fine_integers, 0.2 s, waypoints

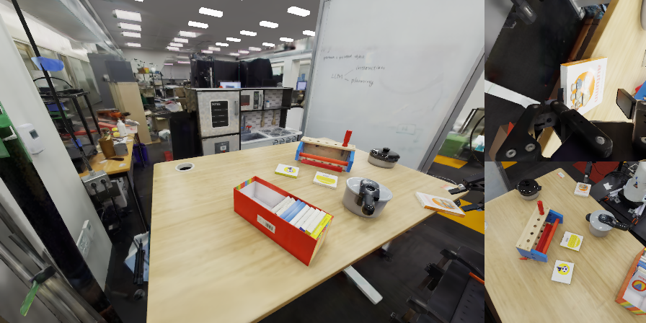R 252 -231 41, 60 37 -71, 59 40 70, 71. Camera 241 647 406, 77 -46 -45, -50 -86 2
25204,-23138,4055,12368,22885,9283,7147

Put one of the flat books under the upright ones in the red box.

26178,-21709,934,12603,23149,9109,7143
